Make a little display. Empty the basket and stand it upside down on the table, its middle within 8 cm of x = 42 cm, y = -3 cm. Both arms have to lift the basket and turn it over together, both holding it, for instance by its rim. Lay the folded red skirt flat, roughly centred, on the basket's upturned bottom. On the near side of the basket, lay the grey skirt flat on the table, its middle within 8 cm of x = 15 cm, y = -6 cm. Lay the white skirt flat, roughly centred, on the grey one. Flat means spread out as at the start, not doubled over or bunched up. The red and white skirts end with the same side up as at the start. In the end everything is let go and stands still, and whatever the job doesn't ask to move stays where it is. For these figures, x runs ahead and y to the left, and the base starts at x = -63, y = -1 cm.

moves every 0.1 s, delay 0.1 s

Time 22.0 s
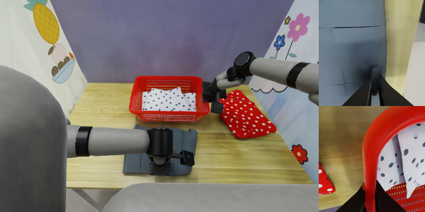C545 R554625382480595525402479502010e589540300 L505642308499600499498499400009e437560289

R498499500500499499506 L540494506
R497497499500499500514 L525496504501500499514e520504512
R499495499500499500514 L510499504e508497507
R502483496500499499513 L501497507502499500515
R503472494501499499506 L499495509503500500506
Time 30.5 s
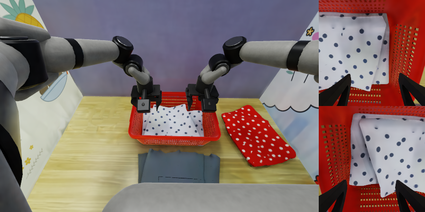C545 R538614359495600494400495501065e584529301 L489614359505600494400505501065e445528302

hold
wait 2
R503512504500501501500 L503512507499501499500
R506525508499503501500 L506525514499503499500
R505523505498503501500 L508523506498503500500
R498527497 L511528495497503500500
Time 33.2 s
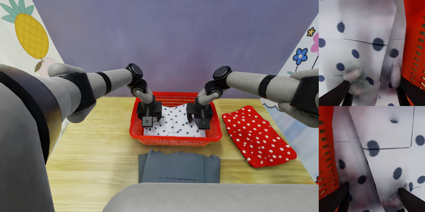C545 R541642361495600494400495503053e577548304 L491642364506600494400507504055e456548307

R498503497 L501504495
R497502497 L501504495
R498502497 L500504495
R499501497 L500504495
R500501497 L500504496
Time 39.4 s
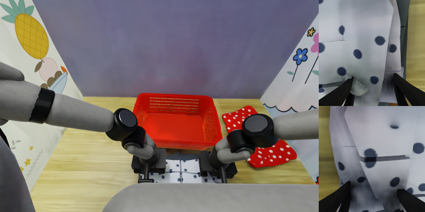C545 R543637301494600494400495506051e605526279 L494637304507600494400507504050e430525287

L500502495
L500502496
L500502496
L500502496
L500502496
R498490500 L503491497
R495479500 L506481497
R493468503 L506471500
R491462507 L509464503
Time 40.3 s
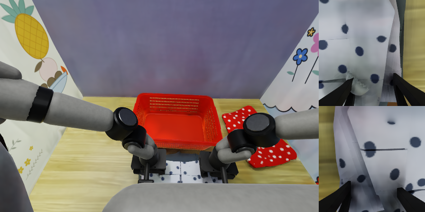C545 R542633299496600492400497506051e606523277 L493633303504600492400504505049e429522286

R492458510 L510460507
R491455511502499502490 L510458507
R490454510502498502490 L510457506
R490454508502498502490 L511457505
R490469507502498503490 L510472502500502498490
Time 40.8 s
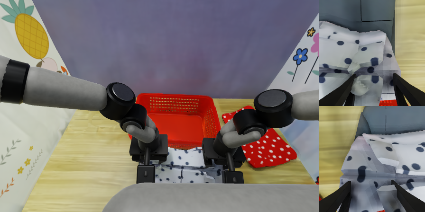C545 R543615302498600492400498507050e607515272 L494615306502600493400503503049e428513281

R490483505502498503490 L510487498500502497490
R490492501501499503490 L510496495499502497490
R490492500501499503490 L510496495499502497490
R490492501501499503490 L510496495499502497490
R489492501501498503490 L510496495499502497490
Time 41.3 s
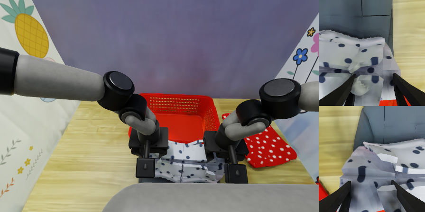C545 R543613303497600493400498507050e607512270 L494612308502600494400502504049e428510279

R489492501501498503490 L510496495499502497490
R490492501501499502490 L510496495499501497490
R490492501501499502490 L510496496499501497490
R489492501501498503490 L510496495499502497490
R489492501501498503490 L510496495499502497490
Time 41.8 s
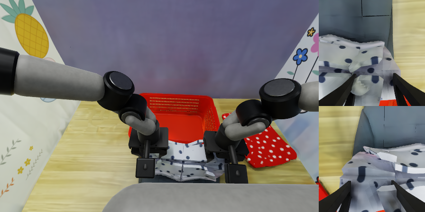C545 R543613303497600493400498507050e607512270 L494612307502600494400502504049e428510279

R490492502501499503490 L510496496499501497490
R490492502501499503490 L510496496499501497490
R490492502501498503490 L510496495499501497490
R489504502501498503490 L510508494499501497490
R489515501501498503490 L511520493499502497490
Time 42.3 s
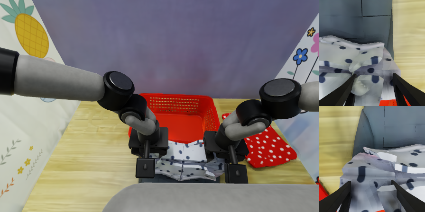C545 R542614303497600493400498506050e607513271 L493613307502600495400502504049e428512280

R490522501 L512527492498502497490
R490522501 L514526493499502497490
R490519500 L513522491499502496490
R490517497 L513518487498502496490
R492510494 L509513486499501497490
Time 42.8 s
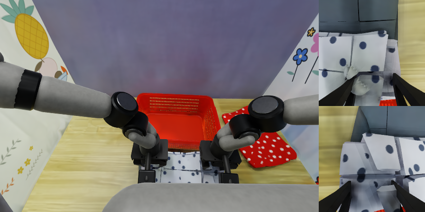C545 R541626301497600492400497505050e606520276 L494627304502600493400503505048e429518284

R495507494 L507509487
R495505493 L508507486499501497490
R493505491 L507508484499501497490
R493505493 L507508486499501497490
R494505495 L507508487499501497490
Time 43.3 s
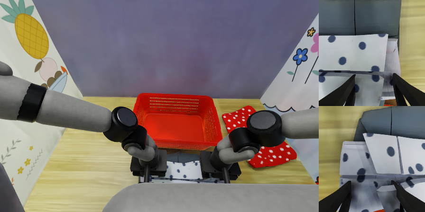C545 R542632297497600493400497506050e606523276 L493632300502600494400503505048e429522285

R495505500 L506509492
R495507501 L505511494498501497490
R496507504 L506510496497501497490
R495507504 L507509495497501498490
R497503504 L506507494497502498490
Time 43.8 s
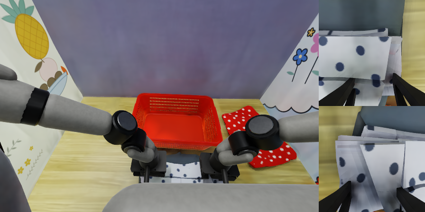C545 R543636298496600494400497506050e606525277 L494635301504600496400504505048e429524286

R496500507 L504505499
R497500509 L504505502
R497499511 L503505503
R496498510 L503504503
R496497508 L504503501
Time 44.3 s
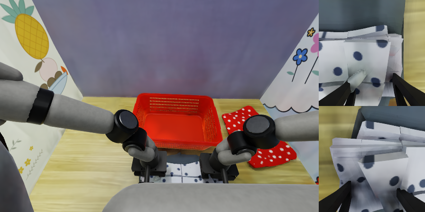C545 R543637300496600493400496505050e606526278 L494636302505600493400506506048e430525287

R496496507 L503503500
R496496506 L503503500
R496496506 L503503500
R496496507 L503503500
R497497506 L503503500
R497497505 L504503500
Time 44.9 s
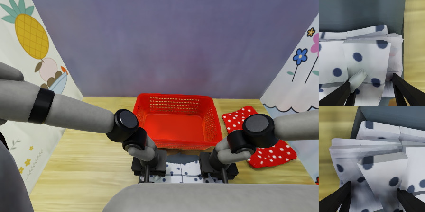C545 R543637300496600493400496505050e606526278 L494636302505600493400505506048e429524286

R497497505 L504502500
R497497504 L504502499
R497498504 L504502499
R500489501 L501492499
R502480497 L499481498
R501469491 L496471494
R503466486 L498465489
R504464484 L500462484
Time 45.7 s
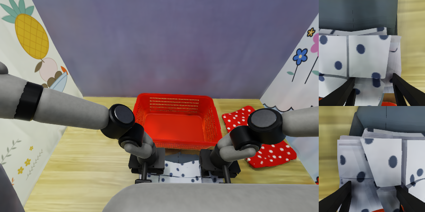C545 R541627298492600494400493504050e607520273 L492627301505600494400505506048e427518281

R505463483 L500462482
R504462484 L499461482
R504462484 L499461482
R503477490 L499476489
R504492497 L500491497
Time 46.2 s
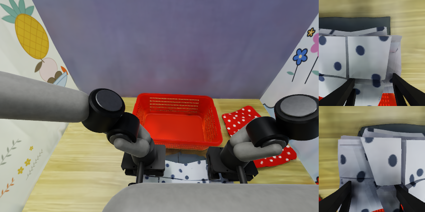C545 R541610290492600494400492504050e610510261 L492610293506600494400506506048e424508270

R504500499 L501499498
R505501499 L501499498
R504501499 L501499498
R504501499
R504501500
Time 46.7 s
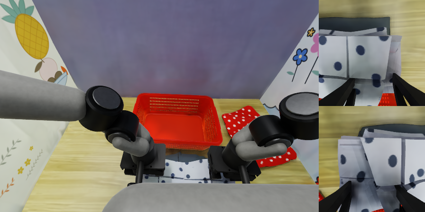C545 R541610290493600494400493504050e610509259 L492610293506600494400506505048e424507269

R503501500
R502500500
hold
hold
hold
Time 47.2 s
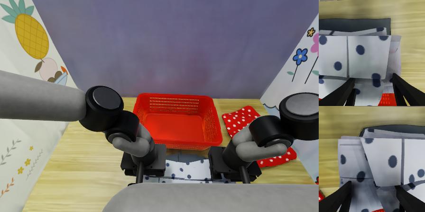C545 R542610290493600494400494504050e610509259 L492610293506600493400507506048e424507269

hold
hold
hold
hold
hold
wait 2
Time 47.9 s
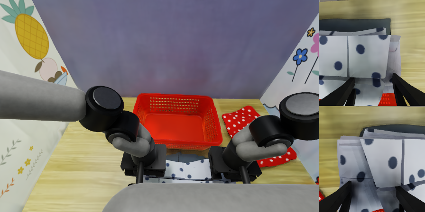C545 R542610290493600494400494504050e610509259 L493610292506600493400506506048e424507269

hold
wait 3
R502500500 L498500500
R503500500 L496500500
R505500500 L496500500
R505500501 L494500501
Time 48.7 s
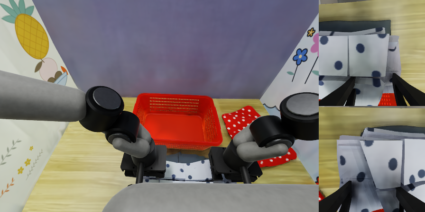C545 R542610289493599493400493504049e610509259 L493610291507599492400507507048e424507269

R504501501 L494500501
R504501502e497495499 L494501502
R505501502e497495499 L495501503
R506501505 L495501504
R505502504 L495501504
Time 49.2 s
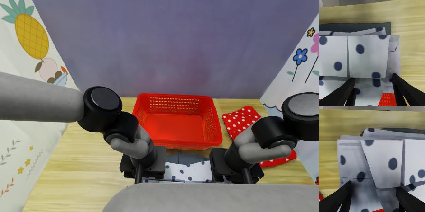C545 R542609288492599493400492503049e609507258 L492609291507599491401508507048e423507268

R505502504 L495501504
R505502504 L495501504
R505502504 L495501504
R503502505501502502490 L497501505500498498490
R501502506501502506490 L500501505500498494490
R499502506501501508490 L502500506501499492490
R498502505501501507490 L504500504500500492490
R495502504501501505490 L507500503500499494490
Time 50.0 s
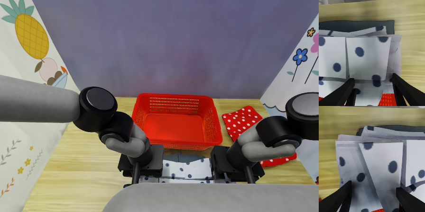C545 R542609290485599494401485504049e609507257 L493610292515599492401515506047e423507267

R492501503500501504490 L509499502500499496490
R493500502e495496507 L507499502
R492500503e494495507 L509498503
R489498504 L512498502500500497490e506497507
R490498502 L511498503501501497490e506496507
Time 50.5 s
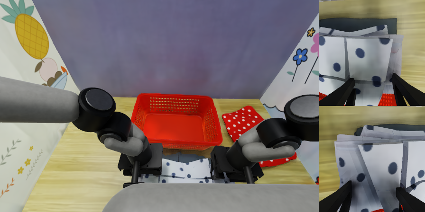C545 R541611290484598494401484506049e609507258 L493611294515599492401516504047e423508267

R492498501 L511496500500501496490
R493498501501500503490 L510496499500501496490
R493498501501500503490 L509497499499500496490
R493498501500500503490 L509497499500500497490
R492497501500500503490 L509496499500500497490
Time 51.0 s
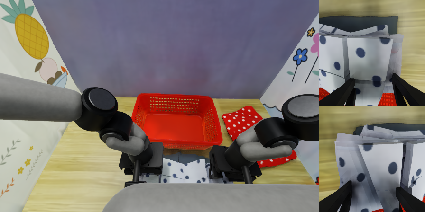C545 R541611290484598494401484506049e608507259 L493611294516598493401516504047e424507269

R493498500500499503490 L509496497499501497490
R494498501 L510496497499501497490
R494498501 L510497498499501497490
R495498502 L509497498500501497490
R495498501 L509496498500501496490
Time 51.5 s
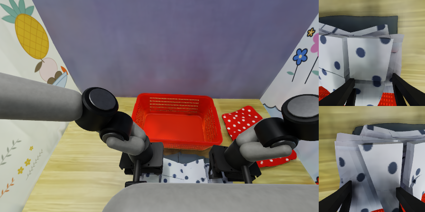C545 R541611290483598494402484506049e608507259 L493611294515599493401516504047e424507269

R495498501 L509496498500501496490
R495498501 L509496498499500496490
R495498501 L509496497499500496490
R495498501 L509496498499500497490
R498513502501500501490 L506511498500500498490
R500527502501500499490 L503526499500501500490
